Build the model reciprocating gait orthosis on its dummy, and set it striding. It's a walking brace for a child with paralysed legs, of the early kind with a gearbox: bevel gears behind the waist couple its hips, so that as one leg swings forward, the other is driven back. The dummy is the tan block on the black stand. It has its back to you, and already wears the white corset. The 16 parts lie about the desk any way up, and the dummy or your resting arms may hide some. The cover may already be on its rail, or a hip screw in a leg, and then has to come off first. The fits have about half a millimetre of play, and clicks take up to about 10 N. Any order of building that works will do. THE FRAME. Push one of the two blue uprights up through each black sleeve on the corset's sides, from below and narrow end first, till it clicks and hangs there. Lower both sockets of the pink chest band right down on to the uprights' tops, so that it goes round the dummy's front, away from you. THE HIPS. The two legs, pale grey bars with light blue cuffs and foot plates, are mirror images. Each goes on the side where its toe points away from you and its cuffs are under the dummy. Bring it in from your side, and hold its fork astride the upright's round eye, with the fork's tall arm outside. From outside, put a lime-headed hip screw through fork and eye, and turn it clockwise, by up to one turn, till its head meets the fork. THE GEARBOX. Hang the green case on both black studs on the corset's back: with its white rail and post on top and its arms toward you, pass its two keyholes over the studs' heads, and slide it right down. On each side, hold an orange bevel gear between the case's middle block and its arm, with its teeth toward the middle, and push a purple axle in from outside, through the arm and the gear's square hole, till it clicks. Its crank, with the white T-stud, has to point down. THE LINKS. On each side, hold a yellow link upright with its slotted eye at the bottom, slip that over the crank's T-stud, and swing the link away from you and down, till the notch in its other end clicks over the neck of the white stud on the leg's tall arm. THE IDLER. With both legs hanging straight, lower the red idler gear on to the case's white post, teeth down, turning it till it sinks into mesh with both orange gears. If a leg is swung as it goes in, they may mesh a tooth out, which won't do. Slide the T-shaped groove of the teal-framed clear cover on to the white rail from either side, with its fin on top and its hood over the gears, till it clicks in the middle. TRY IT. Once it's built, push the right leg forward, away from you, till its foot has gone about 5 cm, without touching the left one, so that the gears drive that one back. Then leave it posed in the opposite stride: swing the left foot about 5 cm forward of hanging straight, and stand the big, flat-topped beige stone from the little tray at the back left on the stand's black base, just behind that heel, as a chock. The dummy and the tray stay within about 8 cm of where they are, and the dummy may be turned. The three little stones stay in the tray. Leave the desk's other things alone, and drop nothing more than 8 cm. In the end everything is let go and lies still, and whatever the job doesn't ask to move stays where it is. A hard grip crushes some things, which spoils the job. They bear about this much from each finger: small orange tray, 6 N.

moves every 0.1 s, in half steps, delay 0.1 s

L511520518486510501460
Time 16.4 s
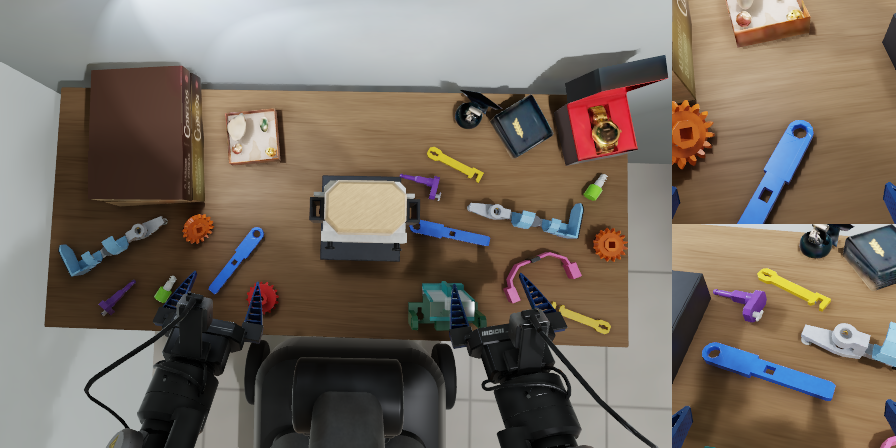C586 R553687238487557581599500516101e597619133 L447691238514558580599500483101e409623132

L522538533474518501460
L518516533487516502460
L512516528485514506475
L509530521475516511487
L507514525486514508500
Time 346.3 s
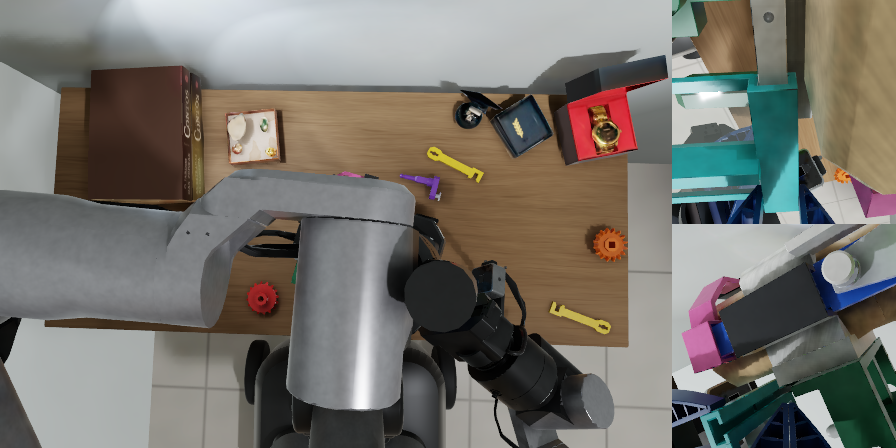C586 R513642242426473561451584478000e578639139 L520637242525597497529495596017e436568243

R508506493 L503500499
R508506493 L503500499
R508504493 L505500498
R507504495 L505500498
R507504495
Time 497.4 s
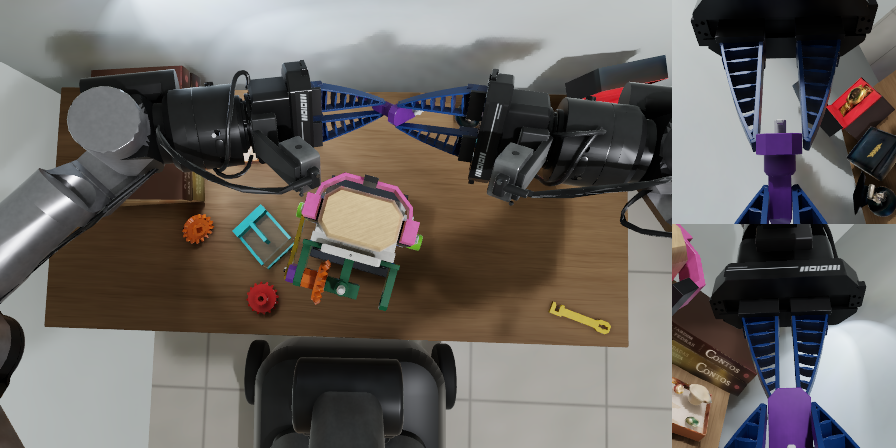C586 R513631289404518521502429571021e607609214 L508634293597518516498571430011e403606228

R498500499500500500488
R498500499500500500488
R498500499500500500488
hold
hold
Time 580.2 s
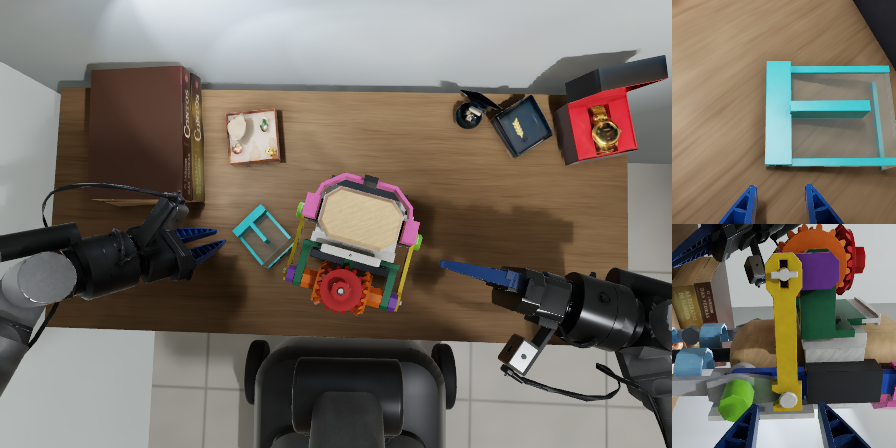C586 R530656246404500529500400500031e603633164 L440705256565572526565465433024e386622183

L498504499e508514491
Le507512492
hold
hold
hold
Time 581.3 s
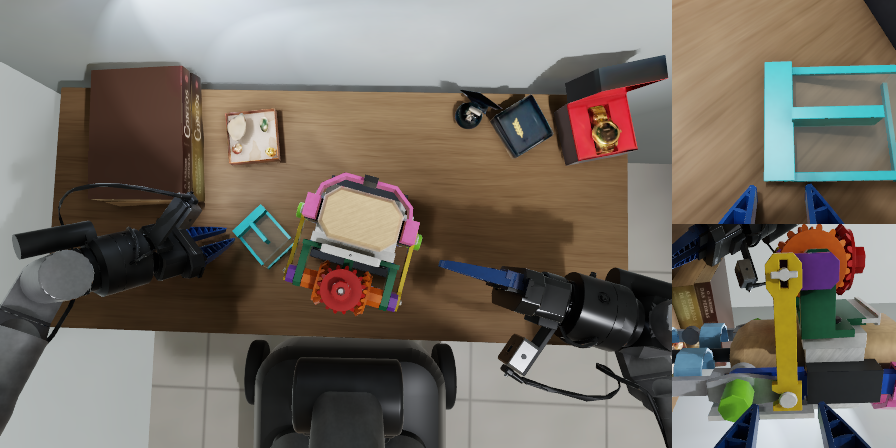C586 R530656246404500529500400500031e603633164 L444710257564572526565466432024e390627184

L510508506
L507506504e513516498
L508506502e514518496
L508506502
L506508501
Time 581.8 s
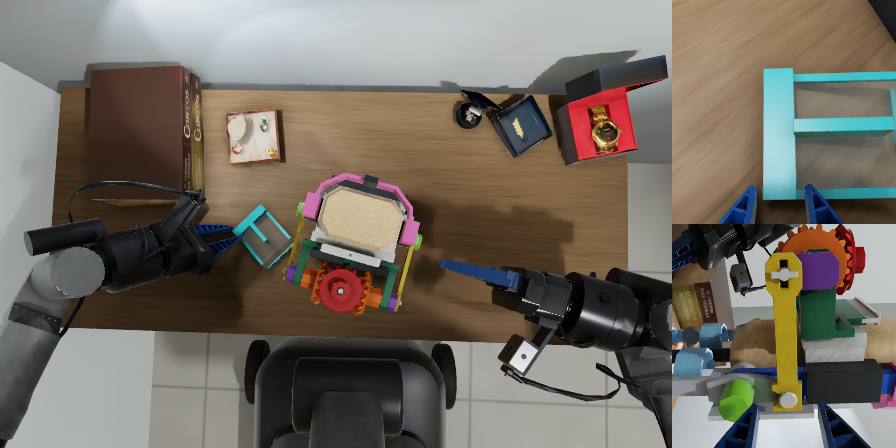C586 R530656246404500529500400500031e603633164 L446712258564572526565466432024e392630185

L505508503
L505504503
L502500501
L500500500500500500482
L500500500500500500482
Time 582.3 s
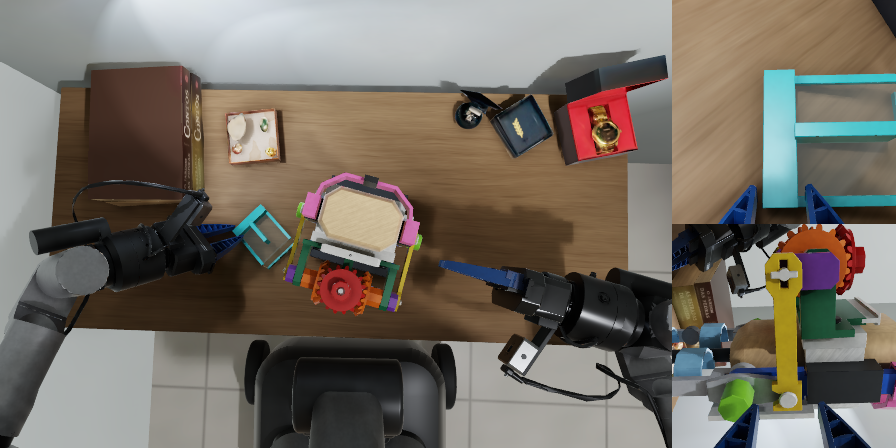C586 R530656246404500529500400500031e603633164 L446713258564572526565466432017e392630185

L502500501500500500490
L503500499500500500490
L500500500500500500490
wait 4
L500486500
L500472500
L497458501
L498452499
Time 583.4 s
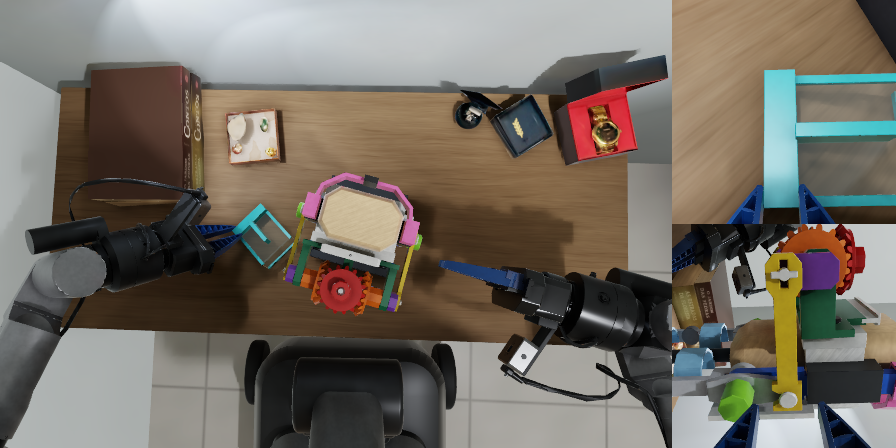C586 R530656246404500529500400500031e603633164 L447706259564572526565466433017e391628184

L498470499
L498490499
hold
hold
R486482504e509492505
R457444508500498500500e527472513
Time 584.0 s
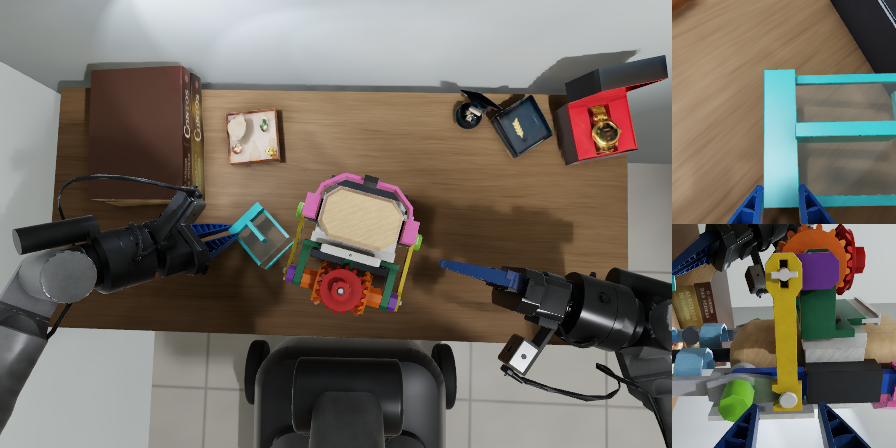C586 R529655247404501530499400500031e604632164 L446704259564572526565466432017e389626184

R432416498e540458518
R441430487502494501500e532464516
R471468486502494501500e513484510
R493494496
hold
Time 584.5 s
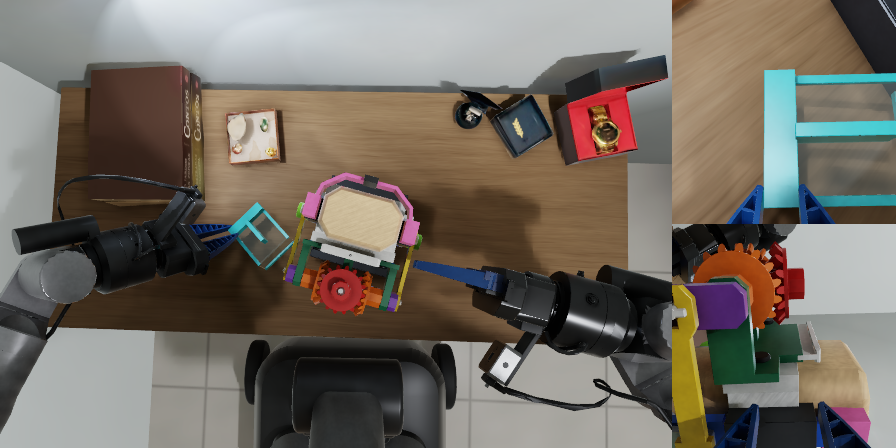C586 R519643246404500527500400499031e609626166 L446704258564572526565466432017e389625185

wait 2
L505472503500516500490
L510442506499532497490
L511424518502534497490
L511422518504534498490
L511420513506536497490
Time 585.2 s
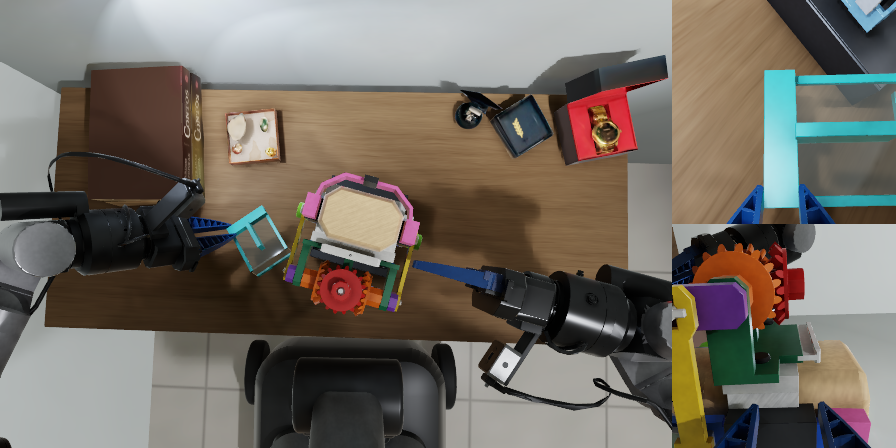C586 R519643246404500527500400499031e609626167 L449691259570571508546465419017e388621193

L511416513508534498490
L512412511510534499490
L513410510510534499490e510486540
L513406505514532499490e509488533
L516404504517532498490
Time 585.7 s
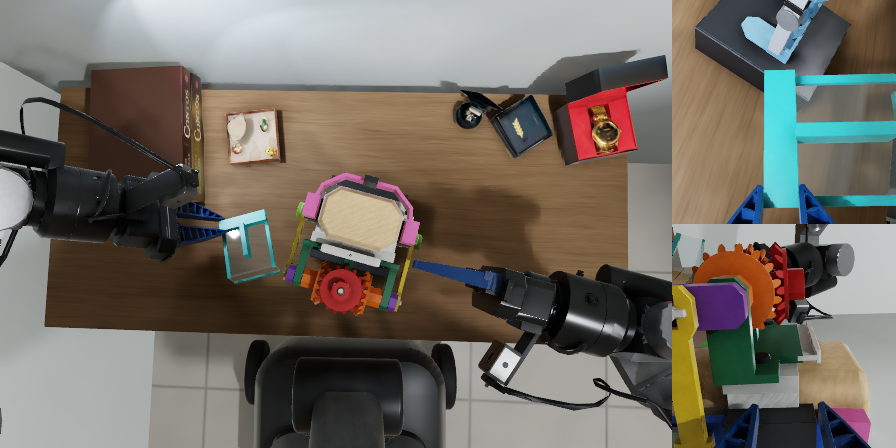C586 R519643246404500527500400499031e609626167 L452666260570570490515472405017e388614204

L514402499521532500490
L514402499524528502490
L517406491526526503490
L520412489528526504490
L532422488527524506490e502478517
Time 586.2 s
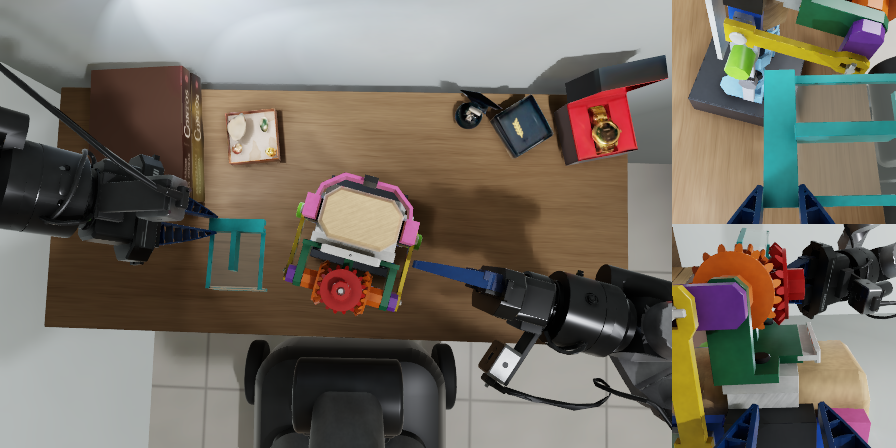C586 R519643246404500527500400499031e609626167 L455645258566574489492491401017e388607209

L545430486527522506490e508480523
L548462493517518503490
L539492499505514498490
L533504503499510497490
L527502501499508497490
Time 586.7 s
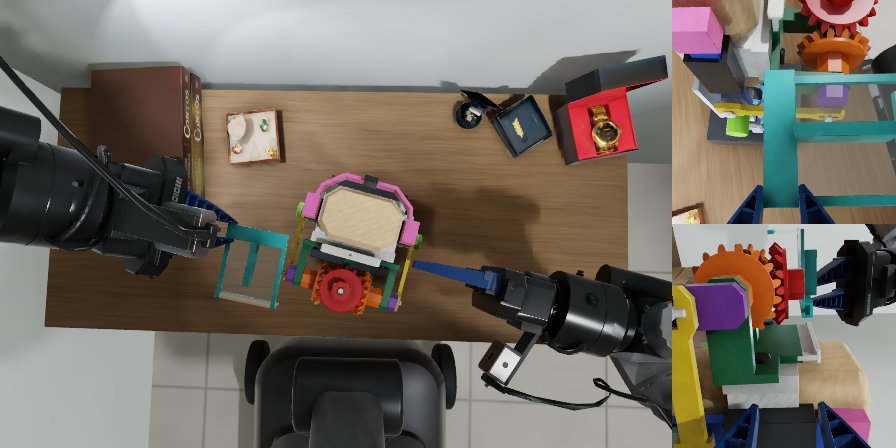C586 R519643246404500527500400499031e609626167 L465636256563577488478502402017e390605214

L522502501501506498490
L518502501
L515502502500504500490
L515500502
L513500501499504497490
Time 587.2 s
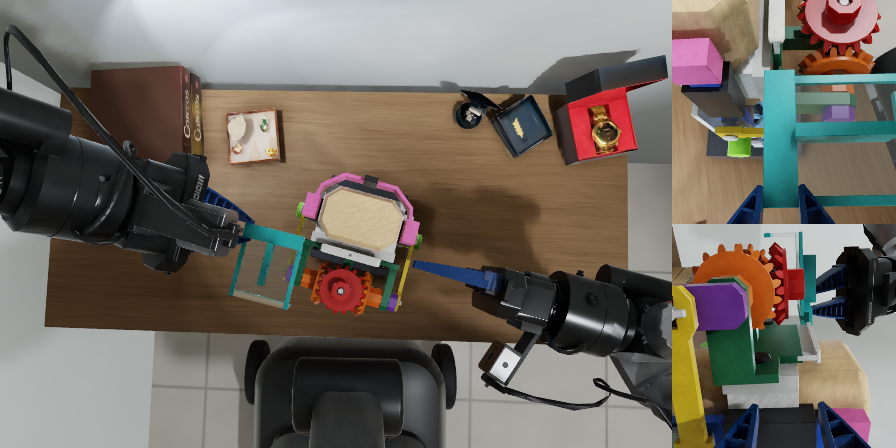C586 R519643246404500527500400499031e609626167 L469637256562577486475503403017e393606218

L513500501
L513502501498504499490
L509500500
L504500500e497492501
Le495492497
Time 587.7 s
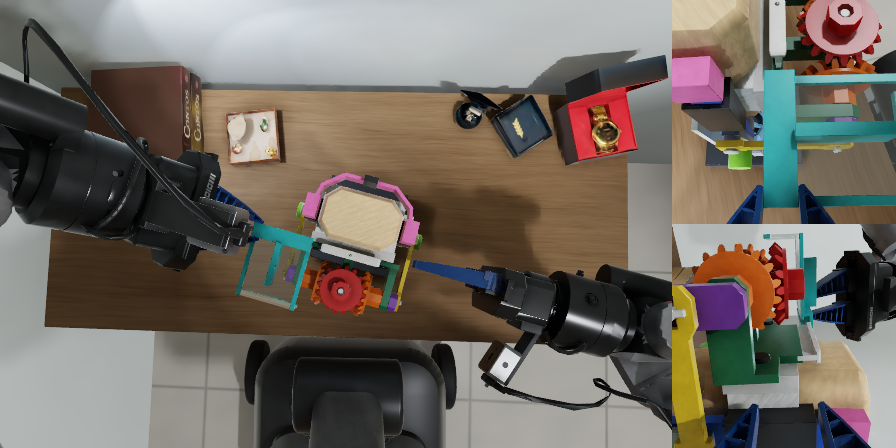C586 R519643246404500527500400499031e609626167 L471637256563576484473502404017e395606219

hold
hold
hold
R500500500500500500469 L504498500
R500500500500500500469 L507498499
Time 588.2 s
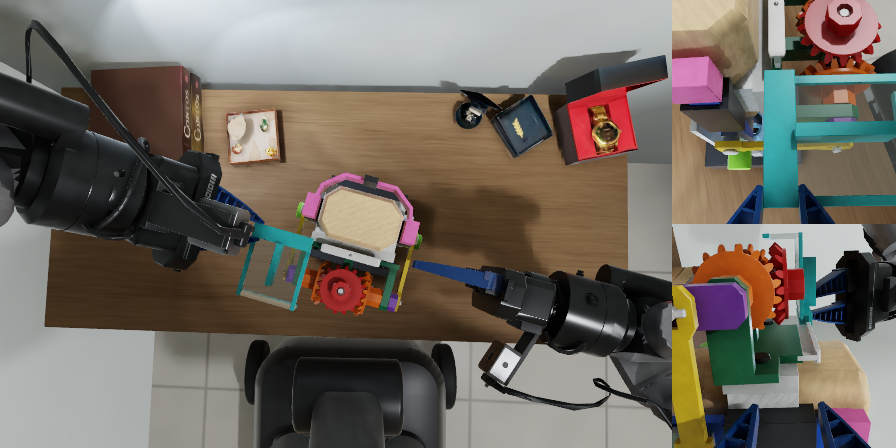C586 R519643246404500527500400499017e609626167 L472637257563576484473502404017e394605219

R495500502500500500484 L505500498
R492500502 L505500498
R489500503 L505500498
R489498503 L505500498
R490498501
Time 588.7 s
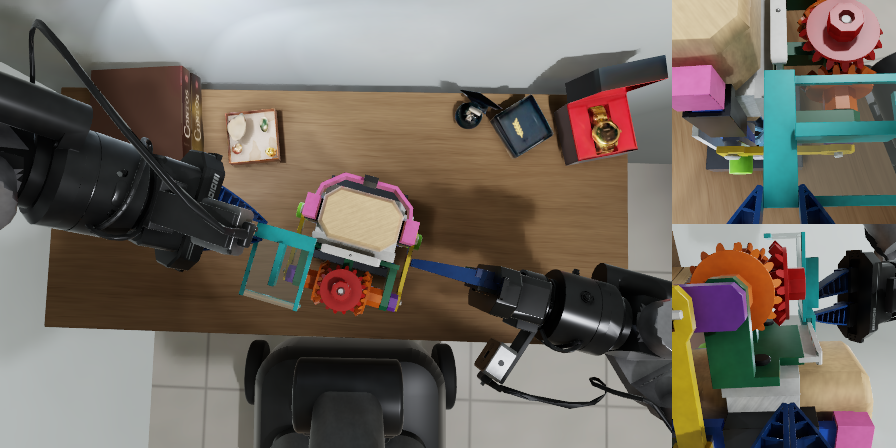C586 R517643247404500527500400500000e609627167 L472637256563576484473502404017e394605220

R490500501
R490500501 L504500500
R490498501 L504500500
R490498501 L503500499
R490498501 L503500499
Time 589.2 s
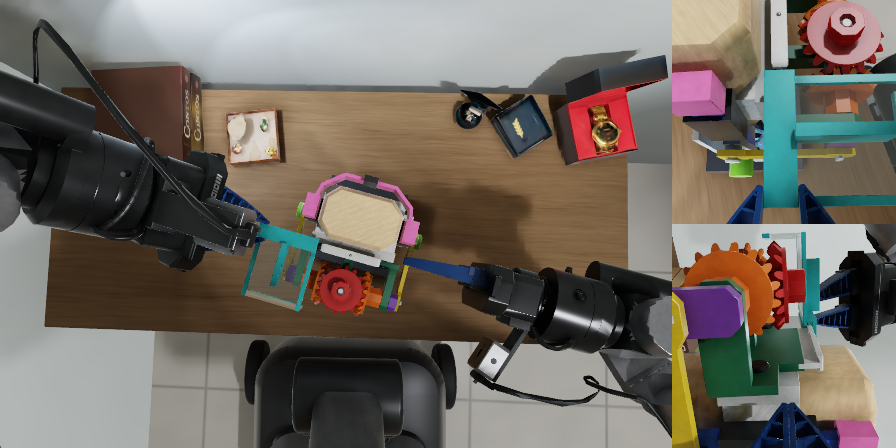C586 R515643247404500527500400500000e609628169 L473637256563576484472502404017e395605220

R489500503
R489500503
R493500501
hold
hold
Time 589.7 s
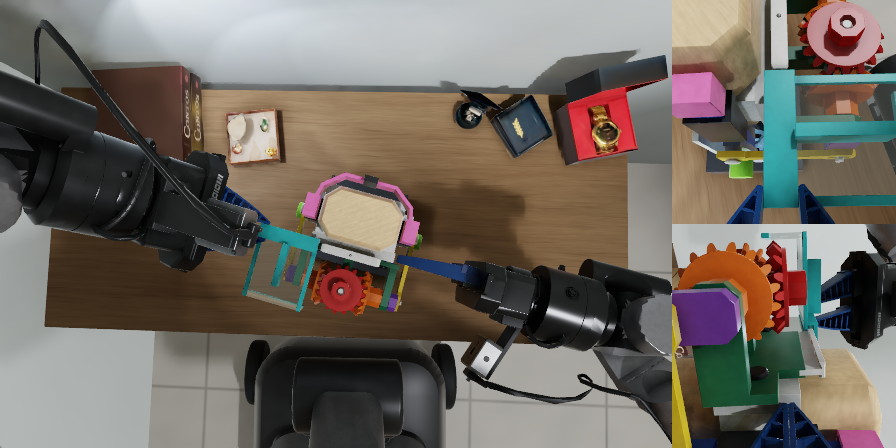C586 R514643247404500527500400499000e608628169 L473637256563576484473502404017e395606220

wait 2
R497500501 L503500499
L504502498500498500490
R497498501 L504502498
R497498501 L504502498
L505500498
L505500498
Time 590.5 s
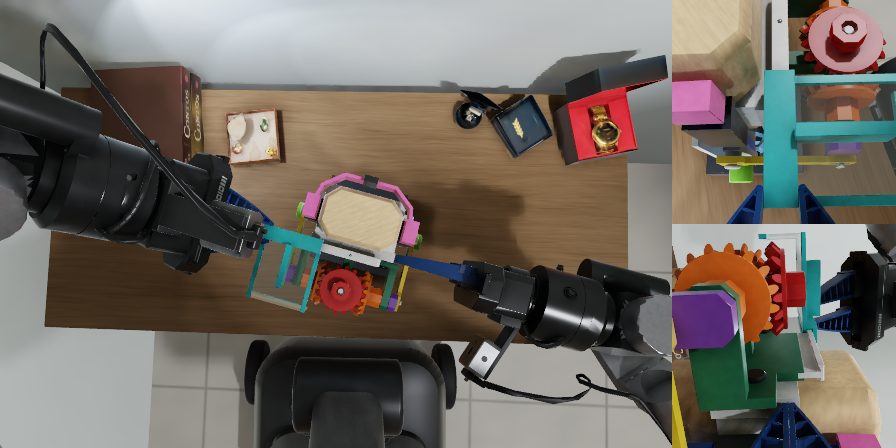C586 R513642248404500527500400499000e608628170 L475637256563576484473502404017e395606220

L505500498
L506500497
L508500498
L507500499
hold
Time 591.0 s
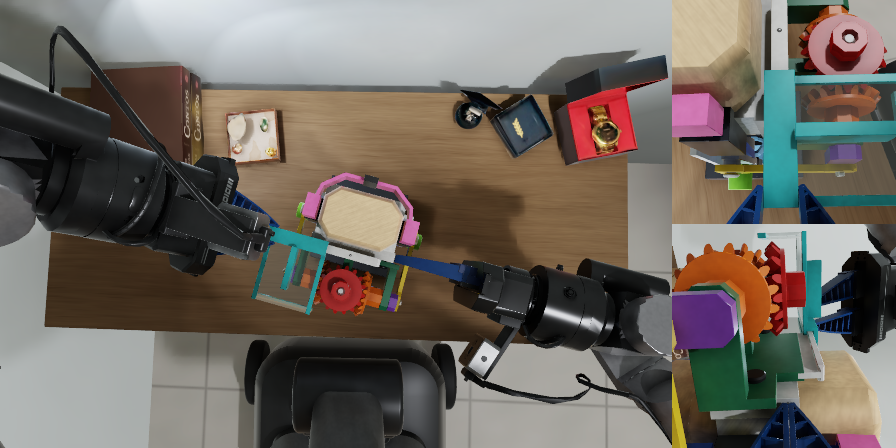C586 R513642248404500527500400499000e608628170 L476637255563576484473502404017e395606220

hold
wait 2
L505500498
L512500495
L514500496
L512500495
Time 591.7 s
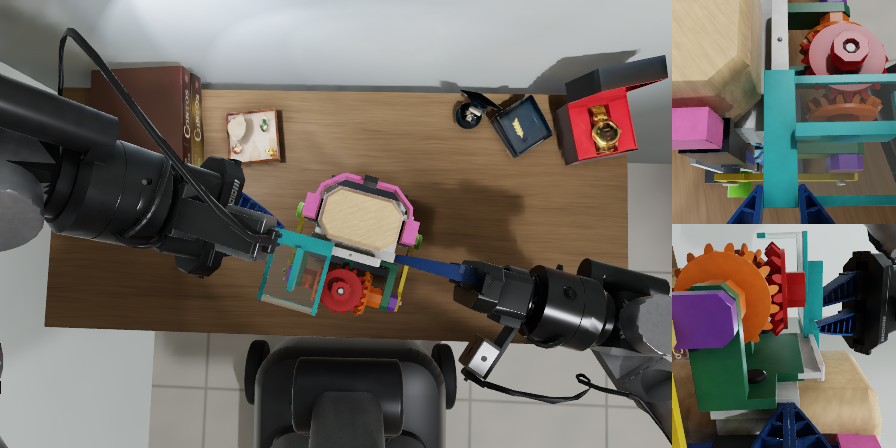C586 R513642248404500527500400499000e608628170 L478637255563576484473502404017e396606221

L511500497
L511500497
L511500497
L511500497
L506500497
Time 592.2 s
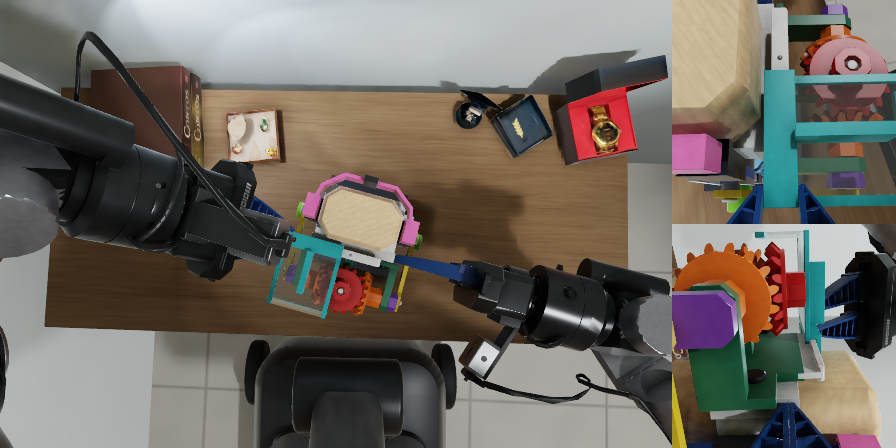C586 R513642248404500527500400499000e608628170 L481637254563576484473502404017e397607222

L505500498
L508500498
L511500497
L508500498
L505500498
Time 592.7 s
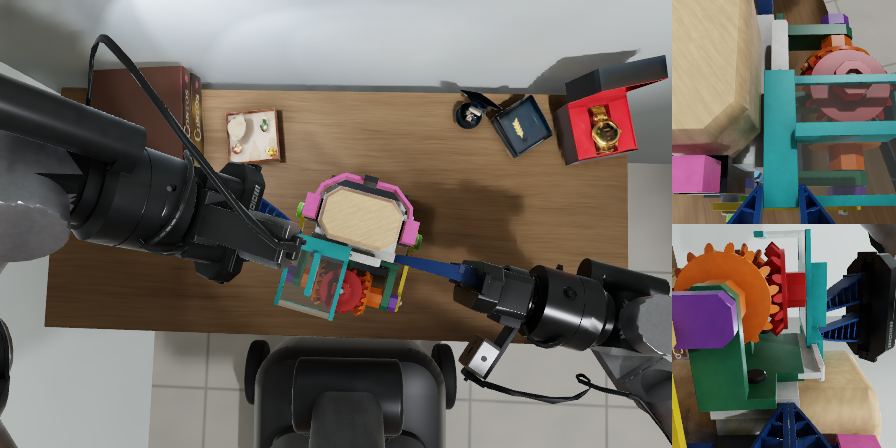C586 R513642248404500527500400499000e608628170 L483637253563576484473502404017e398607223

hold
hold
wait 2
L504500498
L509500496
L511500497
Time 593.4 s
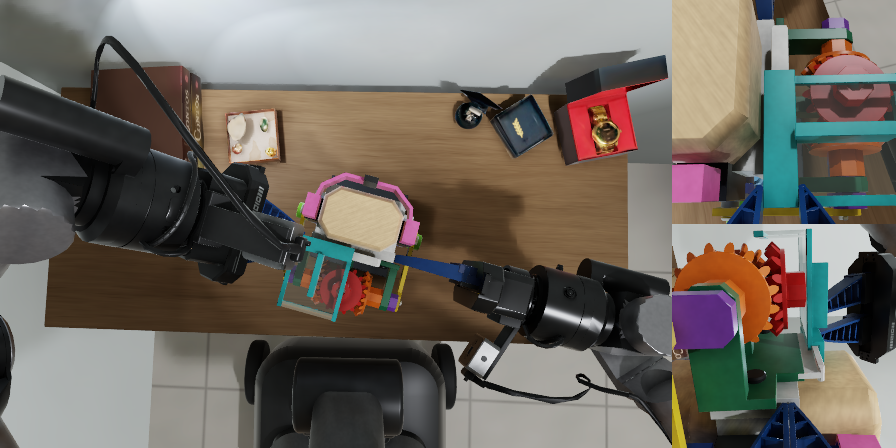C586 R513642248404500527500400499000e608628170 L484637253563576484474502404017e398607223

L511500497
L509500496
L509500496
L505500498
hold
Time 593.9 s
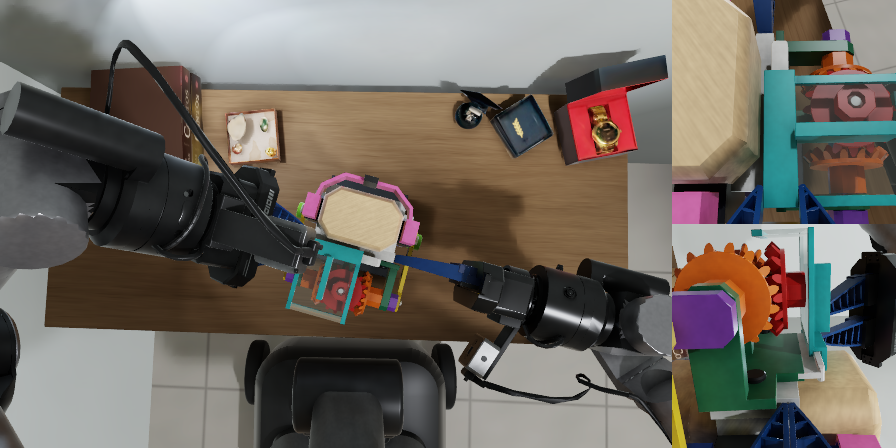C586 R513642248404500527500400499000e608628170 L486637252563576484473502404017e399607224

L500500500499500502514
L500500500499500502506
hold
hold
hold
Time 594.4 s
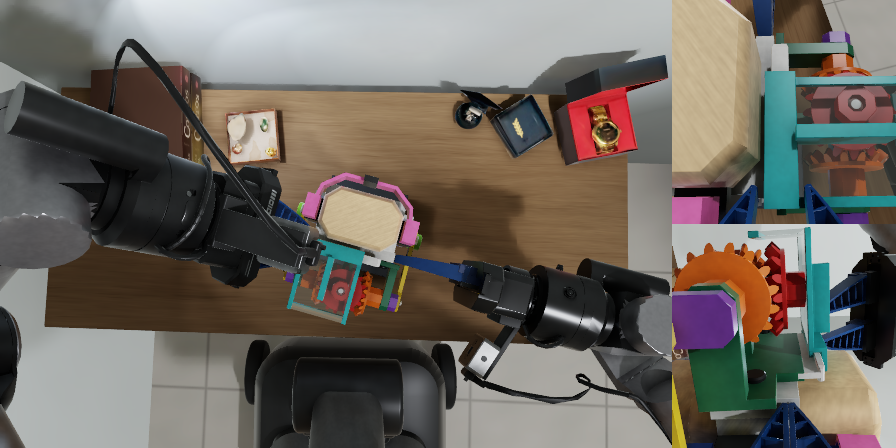C586 R513642248404500527500400499000e608628170 L487637252563576484473502404023e400607224

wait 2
L492500502
L484498505
L478498506
L478498506
L486498504500500500484
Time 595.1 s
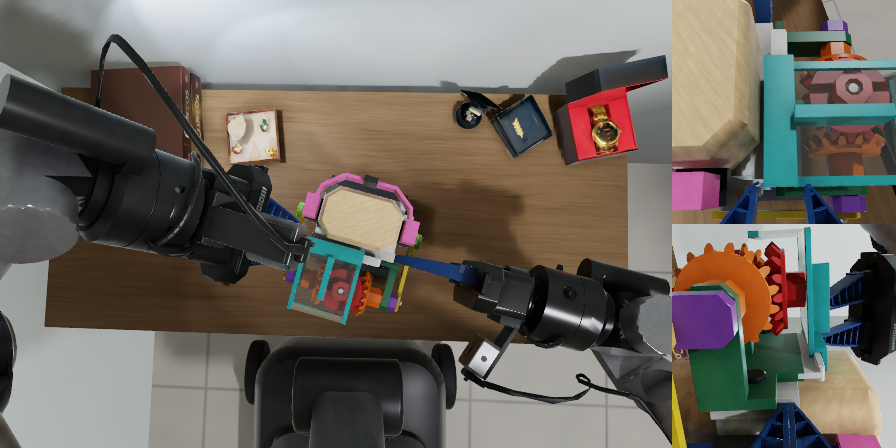C586 R513642248404500527500400499000e608628170 L483637253562577484473501404023e399607224

L495500502500500500484
L497500501500500500493
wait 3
L503500499
L508500498
L511500497
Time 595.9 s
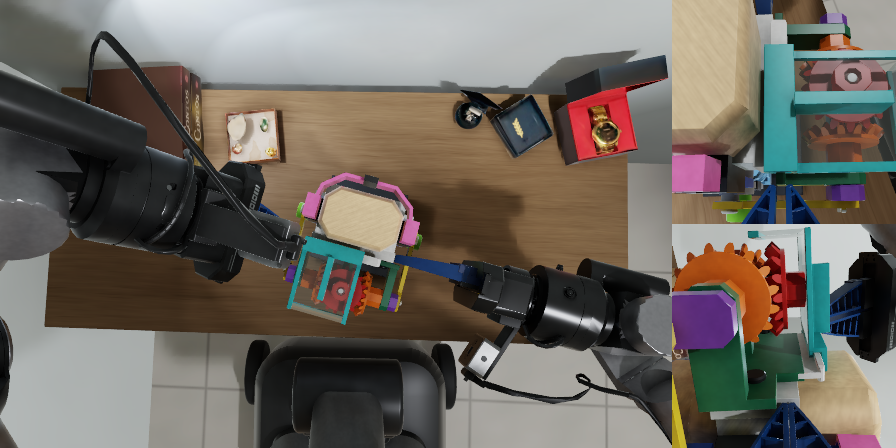C586 R513642248404500527500400499000e608628170 L483637253562577484473501404005e398607223

L514500496
L514500496
L514498496
L513498498
L513500498
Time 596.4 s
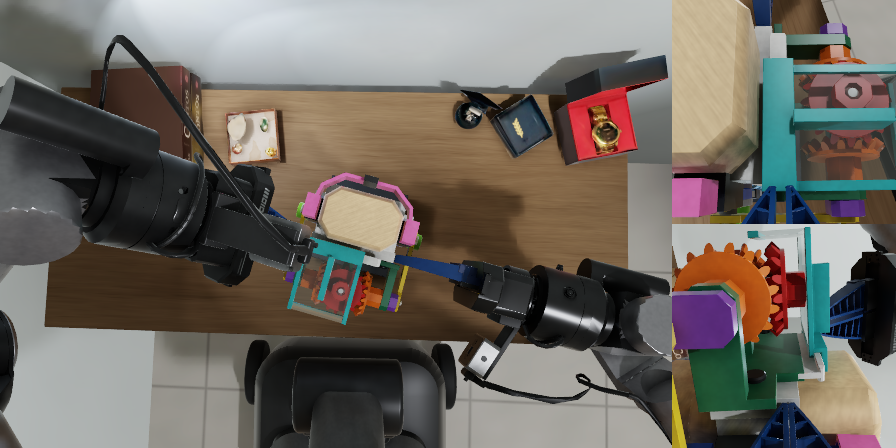C586 R513642248404500527500400499000e608628170 L485637253562577484473501404005e399607224

L511500497
L511500497
L511500497
L511498497
L508498498
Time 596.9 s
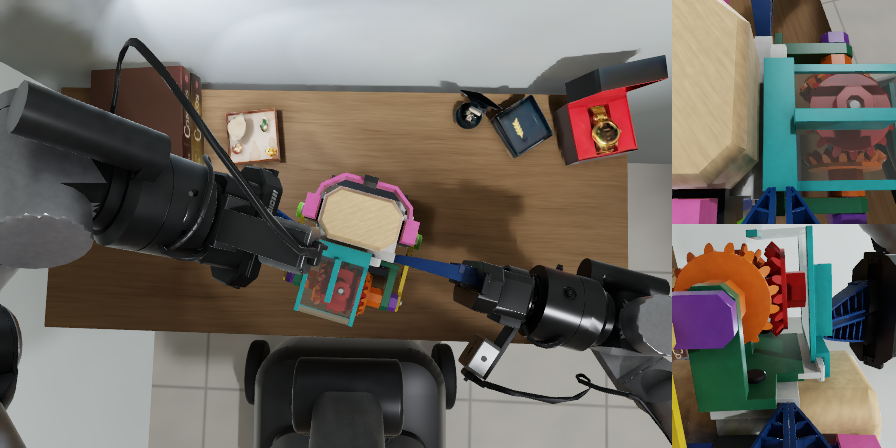C586 R513642248404500527500400499000e608628170 L487637252562577484473501404005e400607225

L505498498
L504500500
L504500500
L504500500
hold
hold
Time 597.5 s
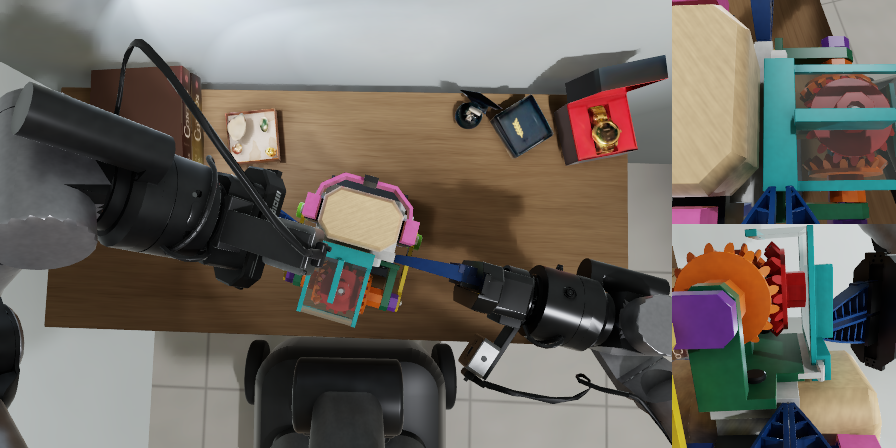C586 R513642248404500527500400499000e608628170 L488637252562577484473501404005e401607225

hold
L503500499
L505500498
L506500497
L506500497
L506500497
L505500498
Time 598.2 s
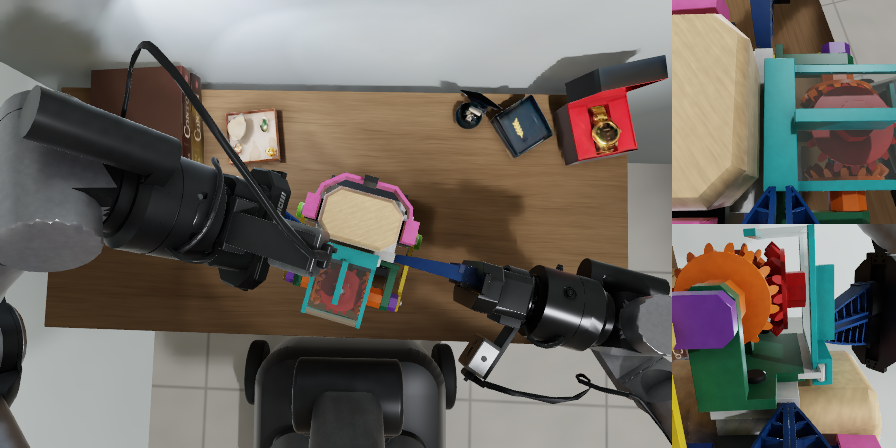C586 R513642248404500527500400499000e608628170 L489637251562577484473501404005e401607226

L503500499
hold
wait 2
R505500498 L496494500
R512500495 L492488502
R516502495 L488486505
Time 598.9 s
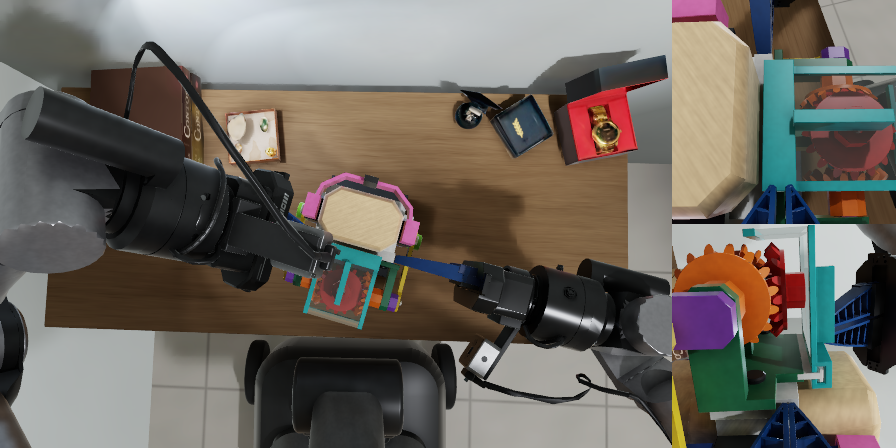C586 R514642247404500527500400499000e608628169 L489636251562576483473501404005e401607226

R517502498 L488488505
R512502500 L492492502
R512502500 L492492502
R513502498 L489492503
R512502500 L489490503
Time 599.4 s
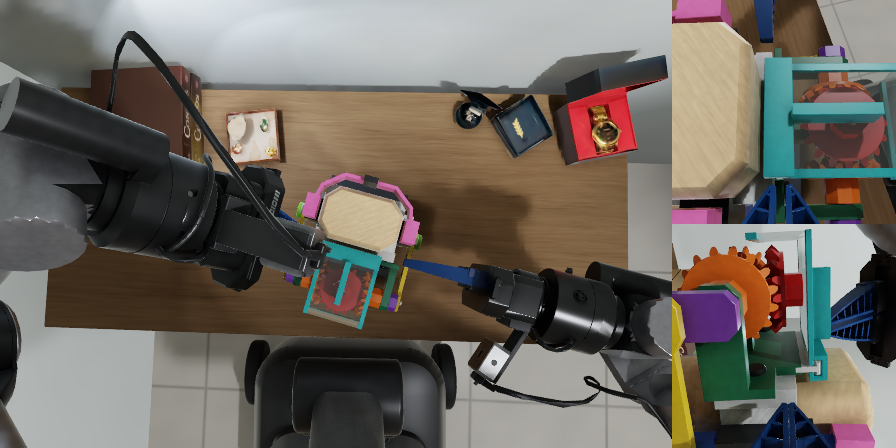C586 R516642246404500527500400499000e609627168 L487634252562576484473501404005e400605226

R512500500 L491492504
R512500500 L491492504
R512502500 L492492502e490484497
R511502497 L492492502e490482497
R513502498 L491492504
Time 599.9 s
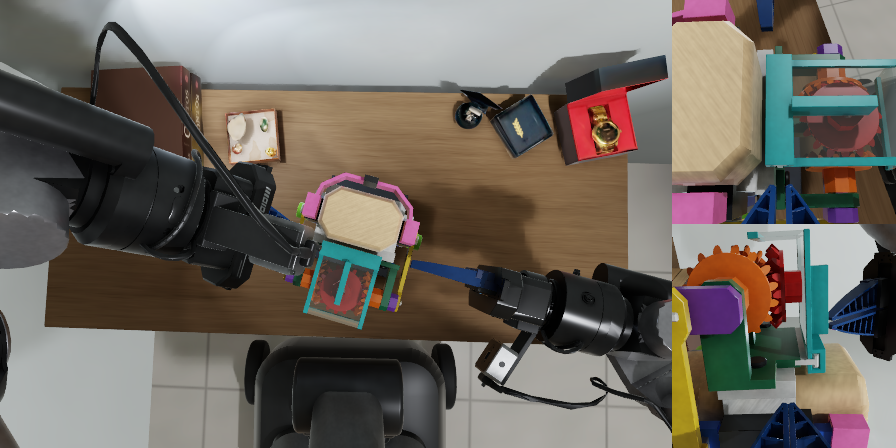C586 R518642246404500527500400499000e609626167 L486632252562576484473501404005e399603226

R512502500 L492492502
R512502500 L492492502
R510500499 L492492502
R512500500 L492492502
R510502499 L492494502
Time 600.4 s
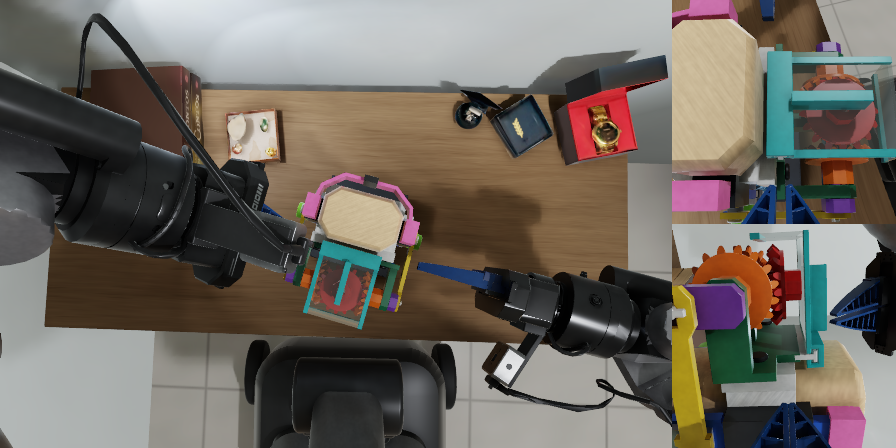C586 R521642245404500527500400499000e610626166 L484630253562576484473501404005e399602225

R507502499 L495496502
hold
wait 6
R508542502486508497500e500498491
R531640497457526487500e498494471
R550720469436536480500e496490454
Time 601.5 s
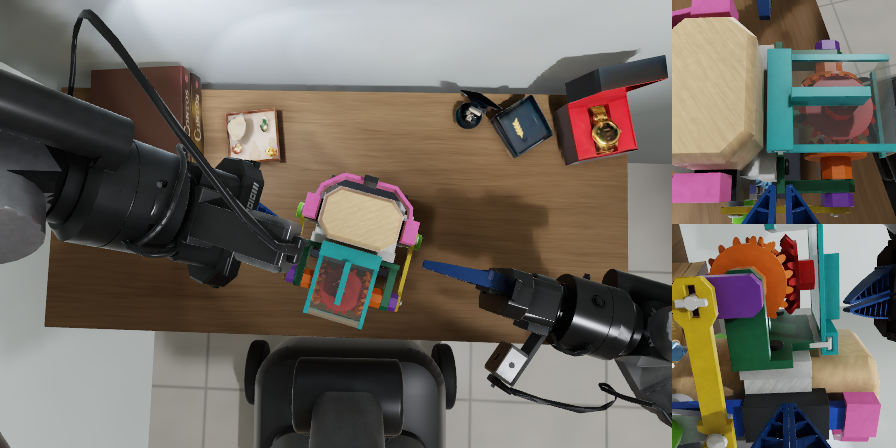C586 R524654247407507535497401512000e610625164 L484629253562577484473501404005e398601225

R545692450445528480500e497490461
R520590465474512490500e499494481
R503516490
hold
hold
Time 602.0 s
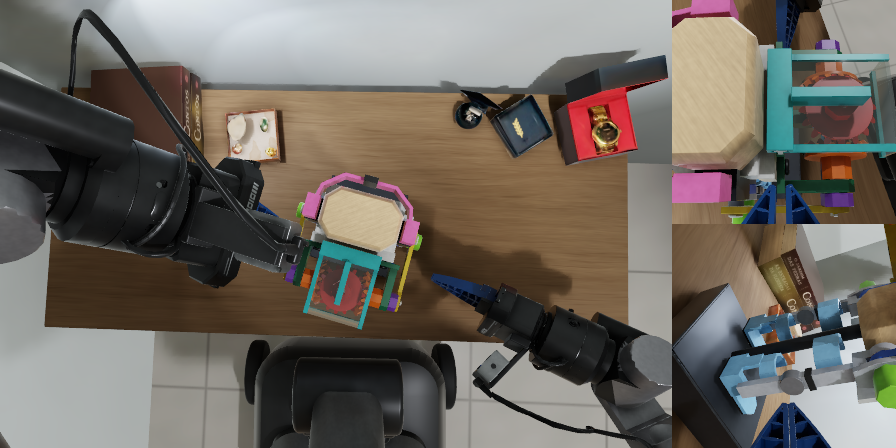C586 R530678240413525543491407536000e608625158 L484629253562577484473501404005e398601225

hold
R491512504496504502500e489514499
R470544517489516507500e465542496
R440576528480526511500e437572497
R411584528476528514500e419582500
R401570524478524515500e417572504
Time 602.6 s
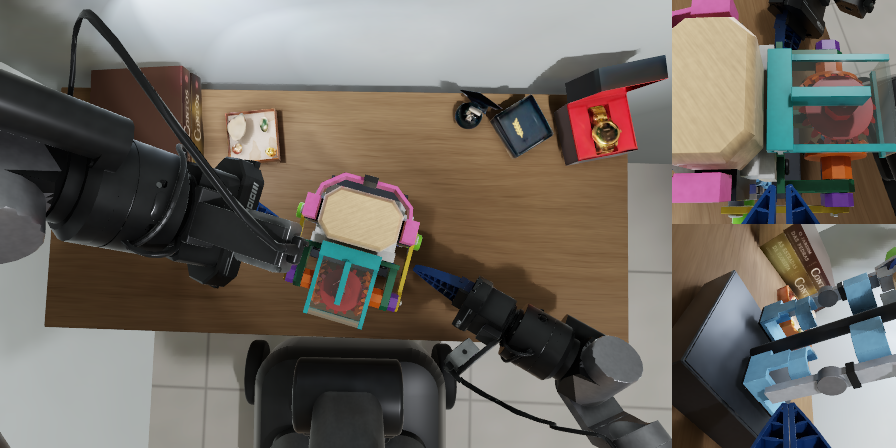C586 R520692245420526553504413548000e601633158 L484629253562577484473501404005e398601225

R424542512484514512500e441548506
R465514505495506504500e475520504
R492504502
hold
hold
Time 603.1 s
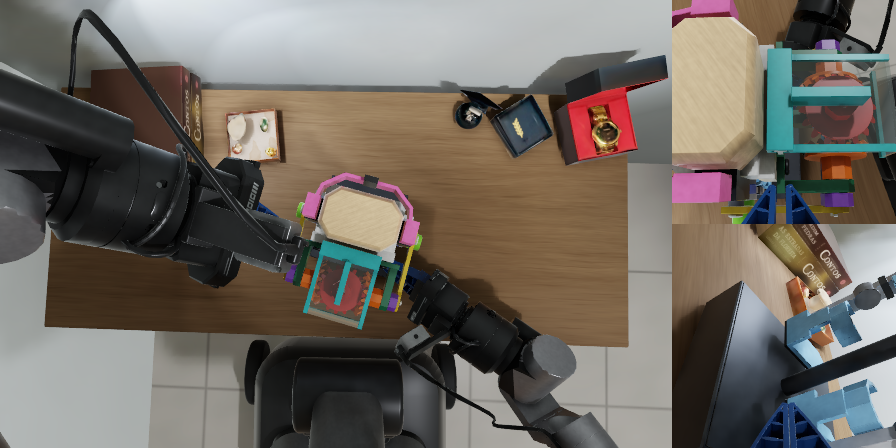C586 R511697247422526557511416553000e591641158 L484629253562577484473501404005e398601225

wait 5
R501502510
R504504518
R504502521
R506502522
R507502525
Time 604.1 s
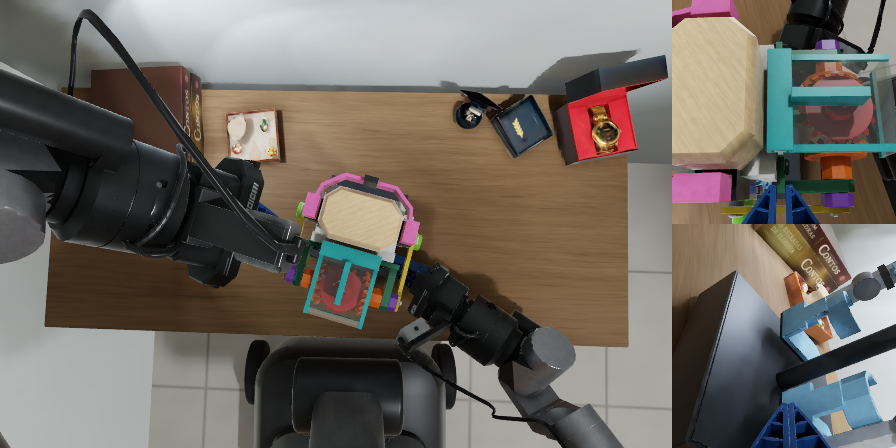C586 R512698250422526557511416554000e591642161 L484629253562577484473501404005e398601225

R507500525
R506498517
R506500515
R506502517
R507500520
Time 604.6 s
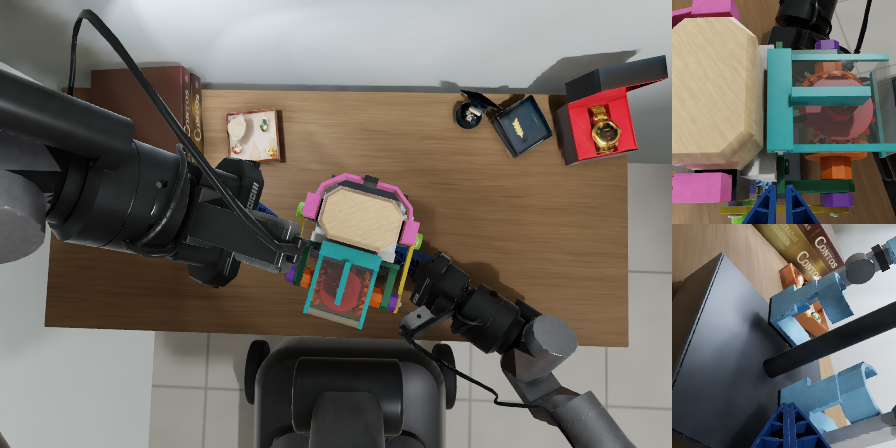C586 R513699255422526557511416554000e591643165 L484629253562577484473501404005e398601225

R505498512
R505498512
R505498512
R506498513
R506498510
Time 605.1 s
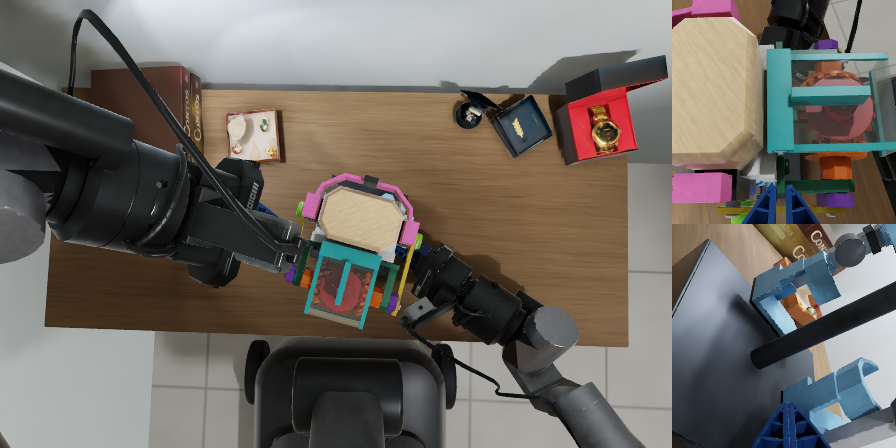C586 R513698257422526557511416554000e591643167 L484629253562577484473501404005e398601225

R506498510
R506498510
R507498511
R507498511
R506498510
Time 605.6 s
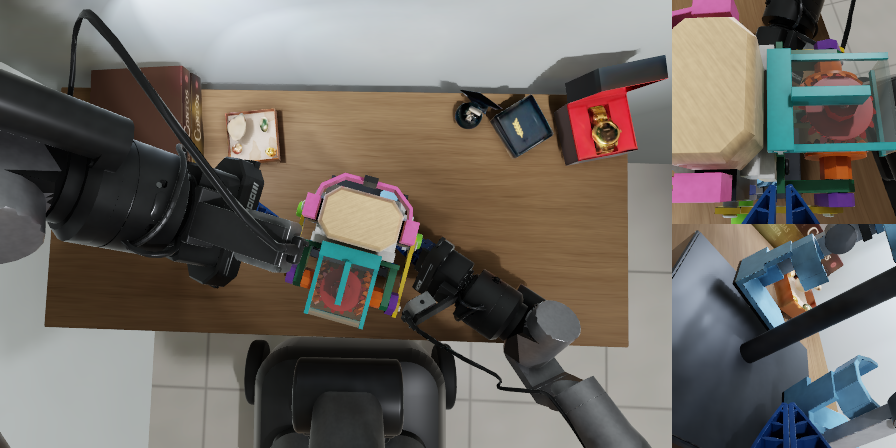C586 R514698260422526557511416554000e592643169 L484629253562577484473501404005e398601225

R506498510
R507498511
R507500508
R506500510
R506498510
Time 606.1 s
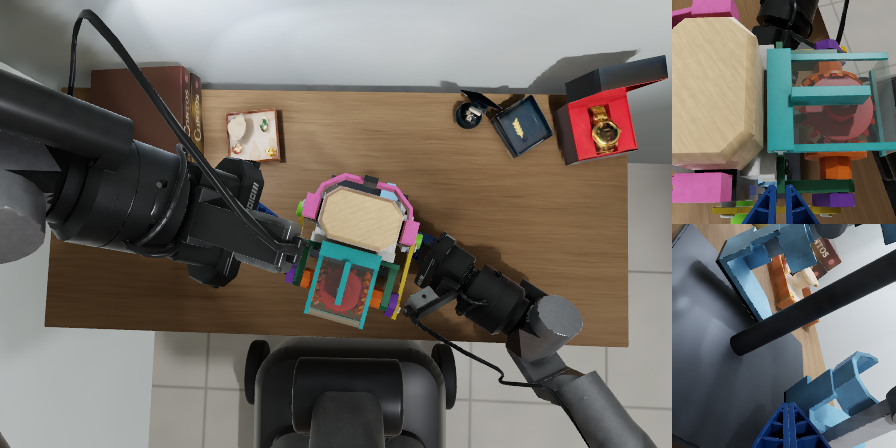C586 R514698261422526557511416554000e592643170 L484629253562577484473501404005e398601225

R504496509
R504498505
R505500503
R503500502
R503500502
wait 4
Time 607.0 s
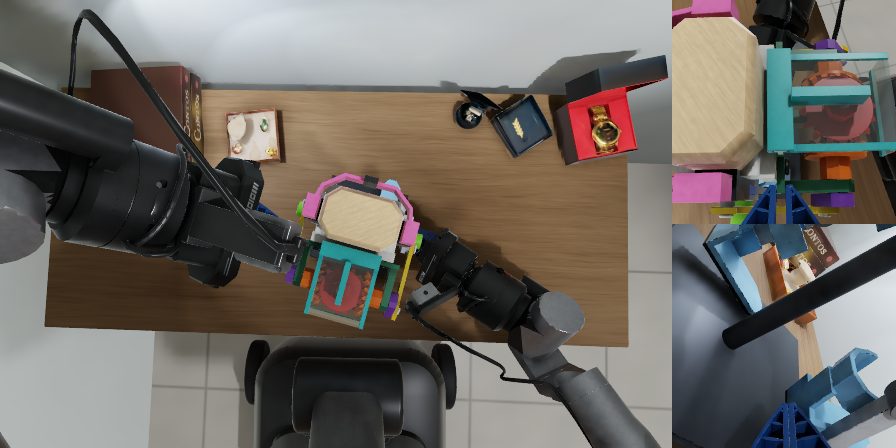C586 R515698263422526557511416553000e592643170 L484629253562577484473501404005e398601225

R499500490
R494500478
R491502472
R492504470
R492502470
R489502471
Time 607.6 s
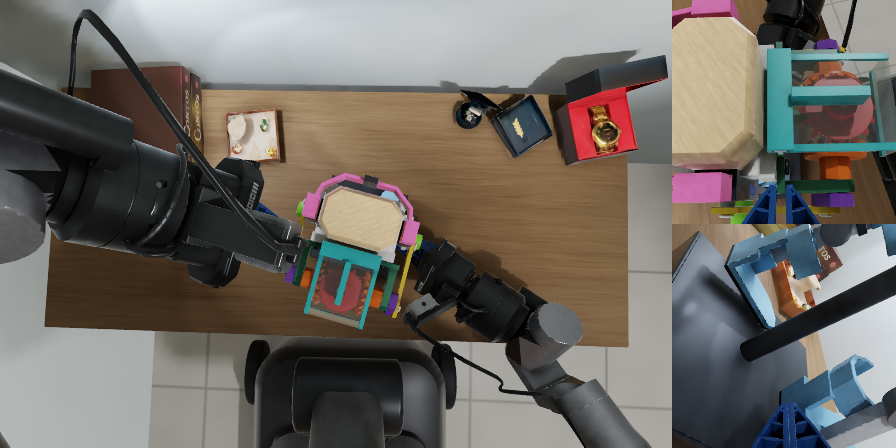C586 R514698257422526557511416553000e592642167 L484629253562577484473501404005e398601225

R489502471
R489502471
R494498469
R502496469
R506498473
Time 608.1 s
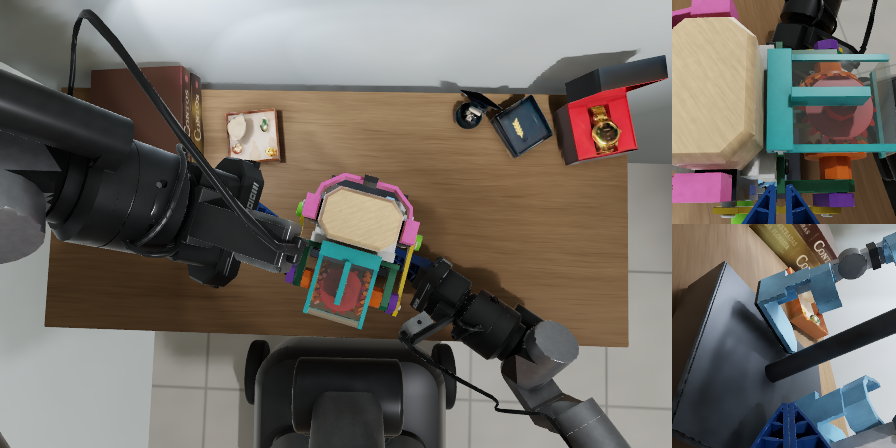C586 R513697250422526557512416553000e592641161 L484629253562577484473501404005e398601225

R511496476
R512492475
R514492476
R513492477
R512494479
